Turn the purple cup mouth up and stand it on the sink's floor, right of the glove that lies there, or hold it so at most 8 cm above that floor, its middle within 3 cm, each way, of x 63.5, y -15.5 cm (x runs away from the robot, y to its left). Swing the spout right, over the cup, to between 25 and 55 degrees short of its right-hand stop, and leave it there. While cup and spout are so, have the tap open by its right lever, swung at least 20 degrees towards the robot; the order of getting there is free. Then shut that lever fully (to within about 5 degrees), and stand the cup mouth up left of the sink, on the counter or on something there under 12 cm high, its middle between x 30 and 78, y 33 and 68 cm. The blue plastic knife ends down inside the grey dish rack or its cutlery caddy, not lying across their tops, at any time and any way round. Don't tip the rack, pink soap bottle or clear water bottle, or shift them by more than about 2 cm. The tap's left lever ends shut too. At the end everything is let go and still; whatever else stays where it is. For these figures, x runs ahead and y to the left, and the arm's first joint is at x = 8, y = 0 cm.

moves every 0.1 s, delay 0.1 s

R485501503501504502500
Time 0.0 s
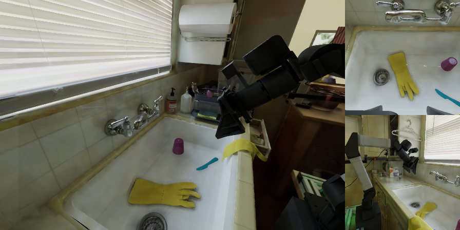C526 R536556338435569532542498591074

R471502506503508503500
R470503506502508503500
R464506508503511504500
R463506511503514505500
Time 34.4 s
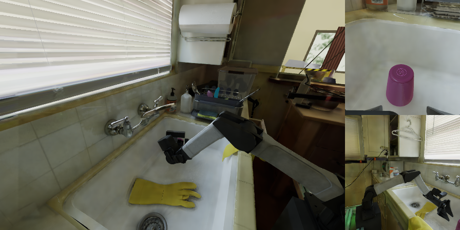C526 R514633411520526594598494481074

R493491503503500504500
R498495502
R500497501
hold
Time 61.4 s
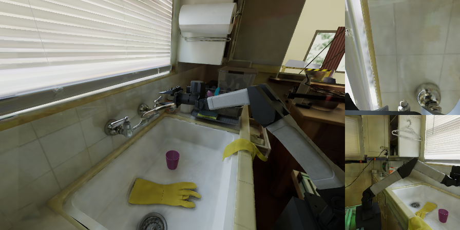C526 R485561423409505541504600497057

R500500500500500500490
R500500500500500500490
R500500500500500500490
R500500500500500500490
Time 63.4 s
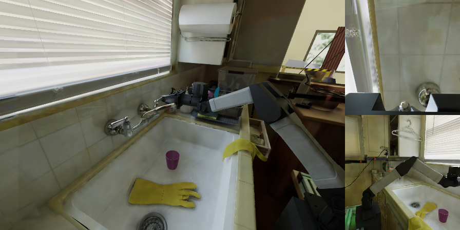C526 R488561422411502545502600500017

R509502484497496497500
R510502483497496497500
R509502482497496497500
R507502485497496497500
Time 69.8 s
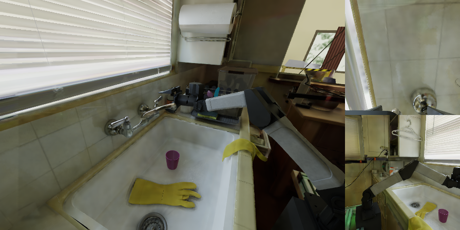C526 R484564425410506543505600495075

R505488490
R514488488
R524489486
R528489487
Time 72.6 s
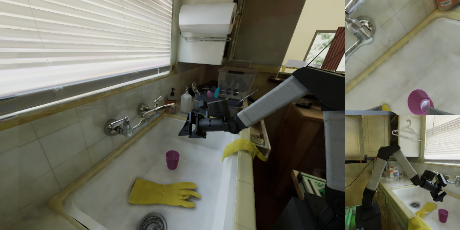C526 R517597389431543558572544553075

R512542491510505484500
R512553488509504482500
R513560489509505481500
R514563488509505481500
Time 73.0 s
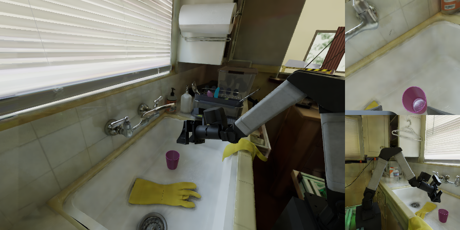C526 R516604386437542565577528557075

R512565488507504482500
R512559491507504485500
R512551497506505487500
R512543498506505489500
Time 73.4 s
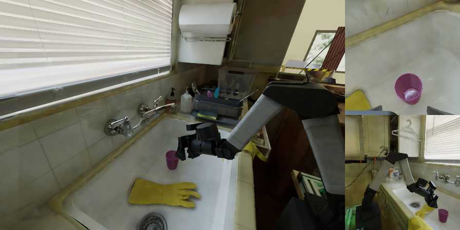C526 R516620382443546568580512559075

R511535499504504491500
R509530500504503493500
R508526501503503495500
R507525501502503495500
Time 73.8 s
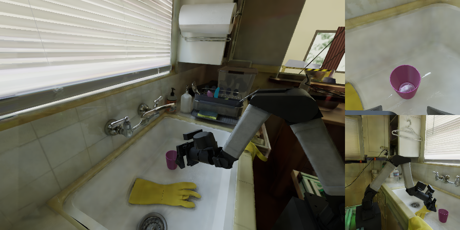C526 R516626381447545571581505558075

R507524499501503495500
R507525498501502495500
R508526498501502495500
R509527497500502494500
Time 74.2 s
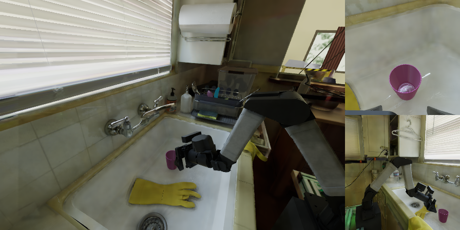C526 R515628381447544573582503558075

R510525498500502495500
R509521498499502495500
R509518499499502496500
R509518498499502496500
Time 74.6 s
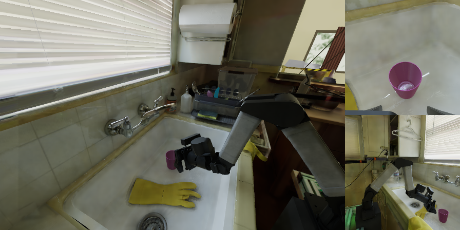C526 R515629381448544573582502557075

R510519497499502496500
R511519497498502496500
R510518497498501496500
R508512498498501497500
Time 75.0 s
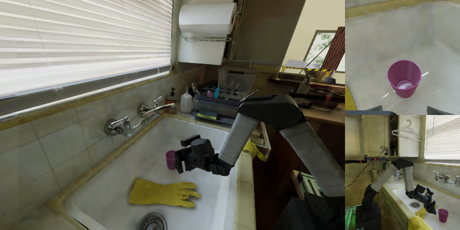C526 R516632381449545573582500557075

R506506499
R504503499
R504503499
R503503499
R503503498
R502503498
R502502498
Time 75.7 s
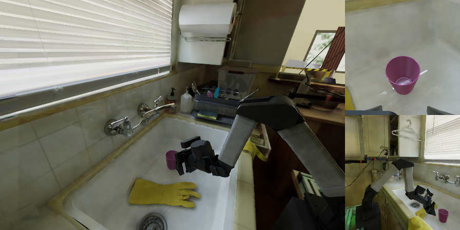C526 R517634381450546573583500556075

R502502499
hold
hold
hold
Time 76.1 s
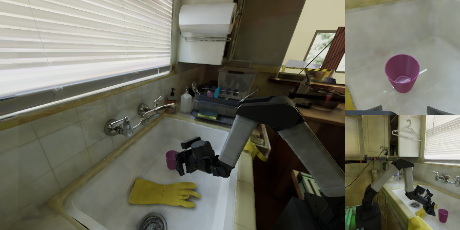C526 R518634380451547573583499556075

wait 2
R493505508
R486510516
R480514522
R478514526
R481512525
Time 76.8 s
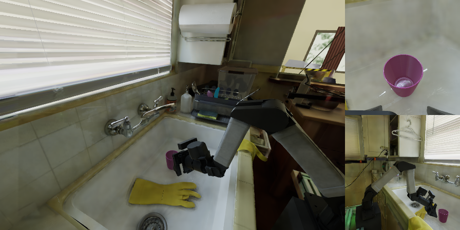C526 R513639385452547573583499555075

R483511522
R488507514
R489507512
R489506511
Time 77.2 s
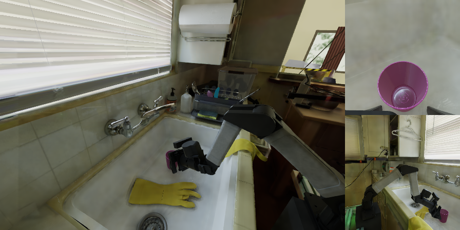C526 R510642390452548574584499555075

R489506512
R492504511
R493503509
R492503509
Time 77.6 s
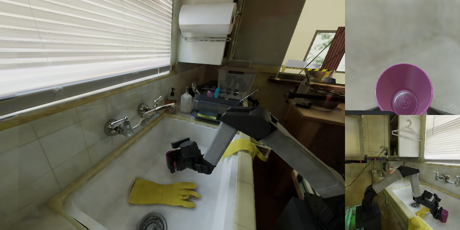C526 R508644392452548573583499555075

R491503510
R491503510
R492503510
R494501508
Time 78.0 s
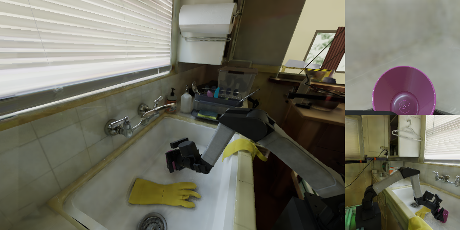C526 R507646394452548574583499555075

R495500506
R495499504
R495498504
R495498504
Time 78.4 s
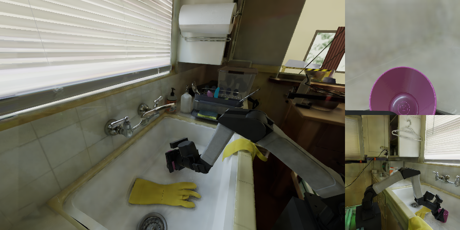C526 R507646395452548574583499555075

R495498504
R496498504
R498499503
hold
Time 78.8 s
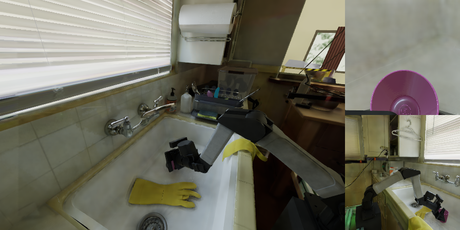C526 R506646396451547573583499556075

hold
hold
hold
hold
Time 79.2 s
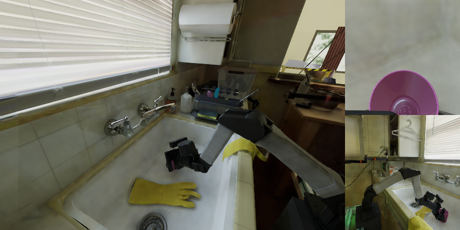C526 R506646396451547573583499556075

hold
R499499500501500500492
R499499500501500500492
R499499500501500500483
R499499500500500500492
R499499500500500501483
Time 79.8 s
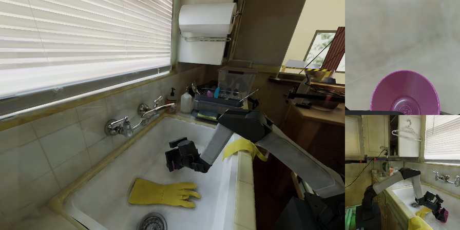C526 R506646396451547573583499556067

R499499500500500501483
R499499499500500501492
R499499499500500501492
R499484495500499501492
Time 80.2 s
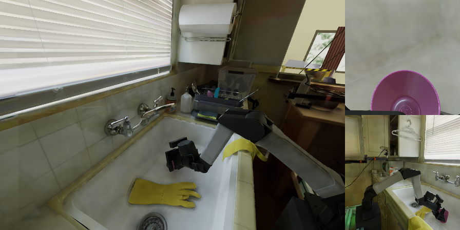C526 R506646396451547573583499556067

R500470490
R498451478500496500490
R493433469501492501490
R480423459502485503490
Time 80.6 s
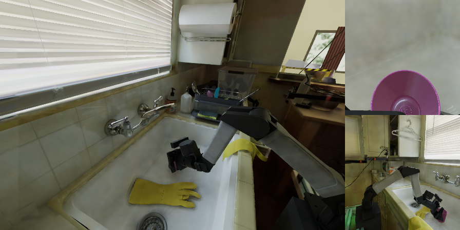C526 R508641390451551571581498558067

R474426453503480504490
R476440447501476503490
R482454441500474500490
R485461439499473498490
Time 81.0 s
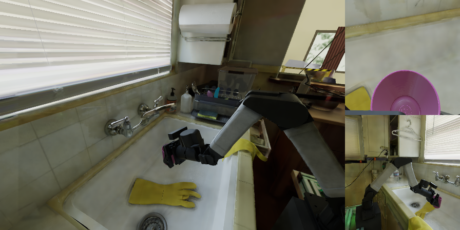C526 R499620376434545560567500574067

R485460439500473497490
R483456438500472498490
R483453438500472499490
R485455437500472499490
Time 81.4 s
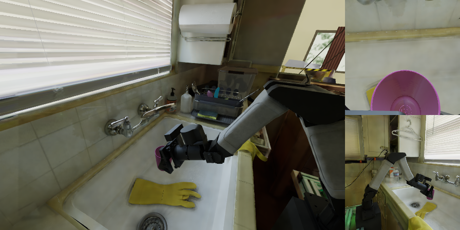C526 R492609358420546539544500590067

R487459437500472498490
R488467442500475498490
R486470449500477498490
R485470455500480500490
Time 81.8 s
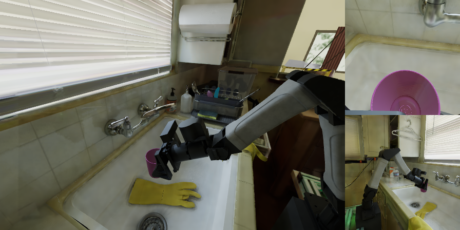C526 R487601340414548517519500598067

R490473470500486501490
R489472470501487501490
R486471467501486502490
R480468461501484502490
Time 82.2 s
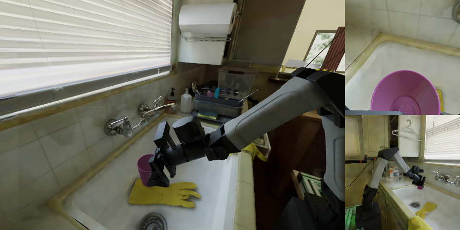C526 R483598330413549505506501600067

R484472467501487503490
R485479467500487502490
R485488467500487499490
R481490463500485498490
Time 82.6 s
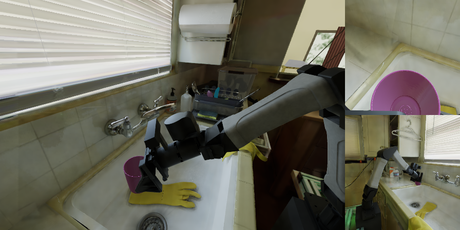C526 R476590320411546493492500600067

R485493470500488499490
R486500467500487498490
R486505467500487497490
R479505464500487497490
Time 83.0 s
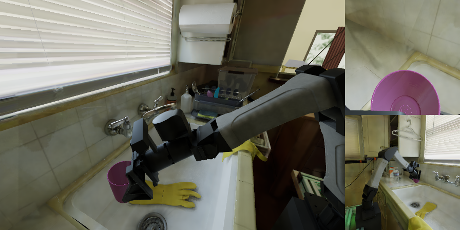C526 R469588310413545481479500598067

R485503470500489497490
R485501469500489498490
R483501469500488498490
R477502466500487498490
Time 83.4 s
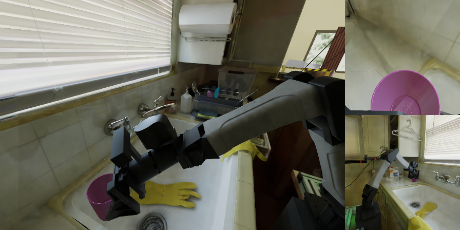C526 R462589301415545472468500595067

R484504472500490498490
R486506469500489497490
R485507468500489497490
R478505465500487498490
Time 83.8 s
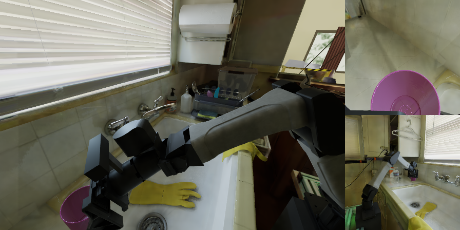C526 R454589292419545463458500591067

R487504472500490497490
R490509473500490497490
R492513476500491496490
R490514480500492497490
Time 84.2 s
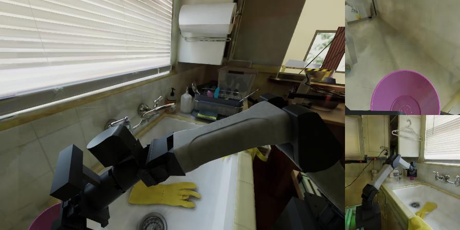C526 R447590283422544455450500586067

R496520484501494496490
R502522488501495496490
R503520491500496497490
R502515493500497498490
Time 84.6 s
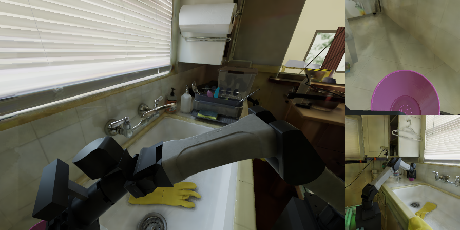C526 R445597280426547452446501584067

R501511495
R500507496
R500506496
R499507496
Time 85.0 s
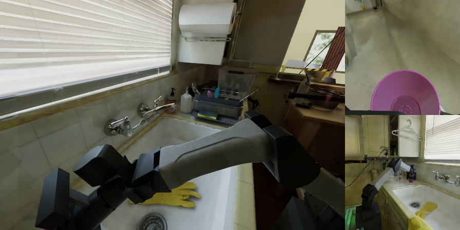C526 R445600279427548451445502584067

R500509496
R501510496
R502509496
R502508496
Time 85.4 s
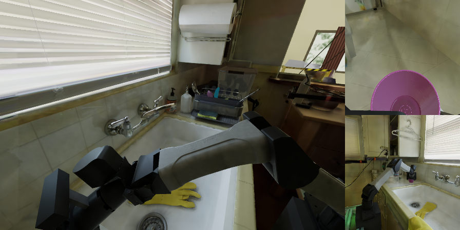C526 R445600279426547451445501584067

R503508496
R503508496
R503508496
R503506497
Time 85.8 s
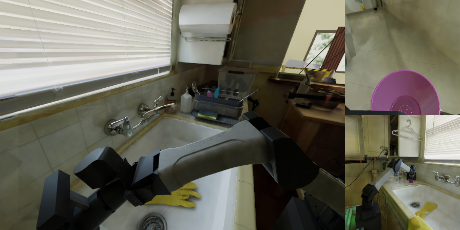C526 R445602279427547451445501583067

R502503498
hold
hold
hold
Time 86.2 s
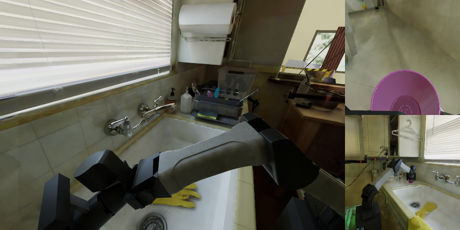C526 R445602278427546450444501583067

hold
R501501500500500499514
R501501500500500499508
R501501500500501499507
hold
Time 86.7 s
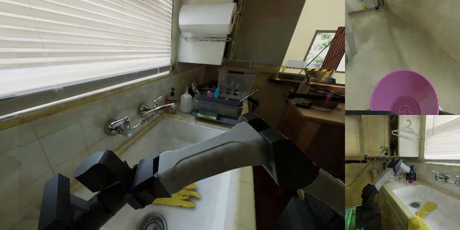C526 R445602278427546450444501583075

hold
R500498501
R499497501
R499497501
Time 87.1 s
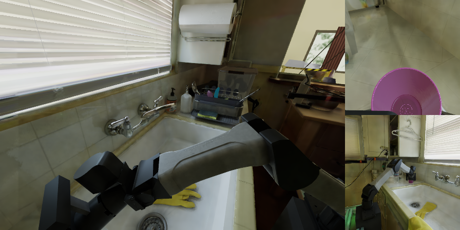C526 R446603278427547450444501583075

R507488507
R515479513
R523467518
R522446521500500505500
R522438525499500506500
